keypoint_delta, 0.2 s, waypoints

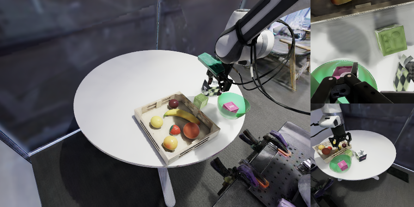R 295 484 591, -3 100 1, -34 -2 94, 79. Camera 613, 1 70 71, 100 -2 0

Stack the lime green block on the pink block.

R478511517505498501509502493
